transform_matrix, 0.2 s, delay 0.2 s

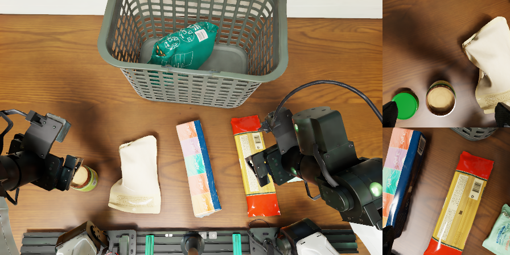R 199 -166 224, 41 19 -89, 44 -90 1, 100. L 194 287 223, 42 -19 -89, -40 -92 1, 82. Camera 61 29 788, 33 -4 -94, -2 -100 3
right matrix: 0.797 0.441 0.413 0.199 0.396 -0.897 0.195 -0.166 0.457 0.009 -0.890 0.224; gripper: 0.100
left matrix: 0.816 -0.401 0.417 0.194 -0.353 -0.916 -0.190 0.287 0.458 0.008 -0.889 0.223; gripper: 0.082

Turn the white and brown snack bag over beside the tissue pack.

done
